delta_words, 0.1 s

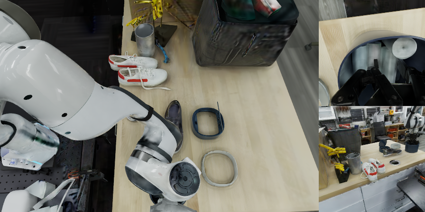R 14 803 70, -10 99 2, -99 -11 8, 44. Camera 845, -1 89 46, 100 1 0

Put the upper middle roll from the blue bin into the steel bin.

R right 0 tipaway 0 close 41
